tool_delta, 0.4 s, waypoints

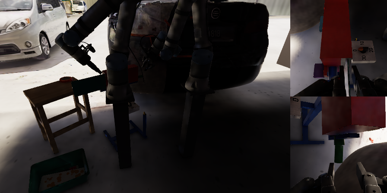R -4 459 1282, -44 86 25, -50 -47 73, 36. L -309 415 1077, 52 77 38, 56 3 -83, 14. Camera 1096, 0 49 87, 100 0 0

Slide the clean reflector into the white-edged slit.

R500500499498500500499 L348500370500463500499
